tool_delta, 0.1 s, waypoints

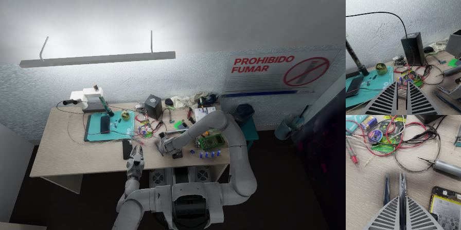R -105 1344 577, -22 90 38, 87 0 50, 9. L -251 1183 502, -4 37 93, 96 28 -7, 18. Camera 1367, -2 85 53, 100 2 0

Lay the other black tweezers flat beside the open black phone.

R501501502500500501512 L500501500500500500499
